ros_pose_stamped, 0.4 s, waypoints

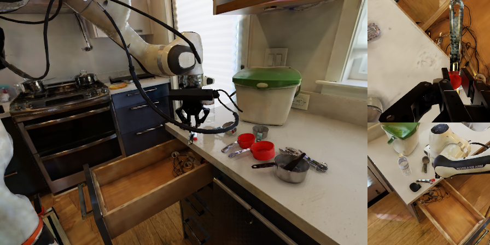R 568 -33 63, -5 -3 -100, -51 86 0, 22. Camera 85 -458 386, 65 64 -41, 67 -73 -8
pose: {position: {x: 0.5677, y: -0.0334, z: 0.0625}, orientation: {x: 0.263, y: -0.964, z: 0.006, w: 0.029}}
gripper: {position: 0.0220}

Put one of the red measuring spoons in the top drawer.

pose: {position: {x: 0.4364, y: 0.0308, z: -0.0187}, orientation: {x: 0.133, y: -0.991, z: -0.001, w: 0.026}}
gripper: {position: 0.0000}
